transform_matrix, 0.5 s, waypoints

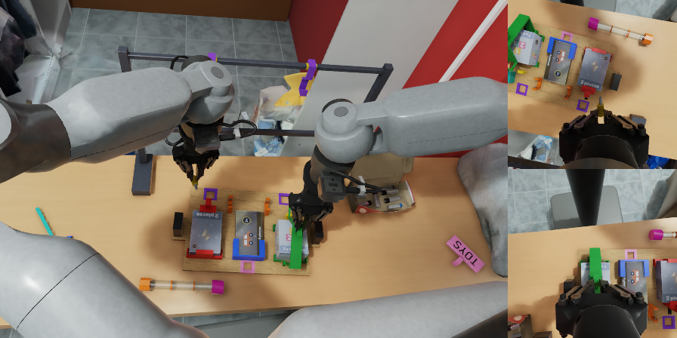R 329 -33 113, -13 2 -99, 16 99 0, 12. L 461 192 148, 2 2 -100, -11 99 2, 12. Camera 15 232 873, 53 -20 -83, -16 -98 14
right matrix: -0.979 0.159 -0.126 0.329 0.158 0.987 0.020 -0.033 0.128 -0.001 -0.992 0.113; gripper: 0.012
left matrix: -0.994 -0.109 0.016 0.461 -0.108 0.994 0.025 0.192 -0.018 0.023 -1.000 0.148; gripper: 0.012

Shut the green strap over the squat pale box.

right matrix: -0.979 0.162 -0.124 0.351 0.161 0.987 0.019 -0.036 0.125 -0.002 -0.992 0.101; gripper: 0.008
left matrix: -0.994 -0.108 0.016 0.461 -0.108 0.994 0.024 0.192 -0.018 0.022 -1.000 0.148; gripper: 0.000
